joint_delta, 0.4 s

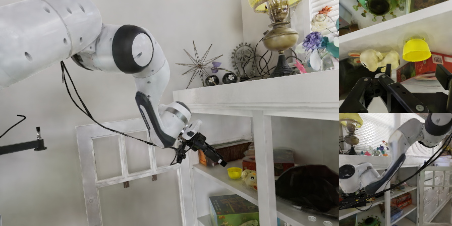R joints 20 62 13 -71 -81 130 117, 769 276 -310, 62 -40 -67, 56 83 2, 72. Camera 114 -416 -23, 52 85 -7, 85 -52 -9

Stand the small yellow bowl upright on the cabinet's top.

R507525496539499489480499
